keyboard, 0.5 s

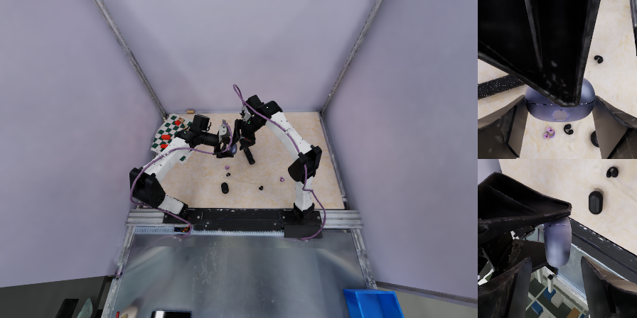R -37 694 470, -65 76 -4, 76 65 3, 52. L -63 723 465, 91 43 1, 2 -2 -100, 65. Camera 974, -3 87 49, 100 4 0

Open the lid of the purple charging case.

R> a4 f4 x1 L> d1 r2 x41
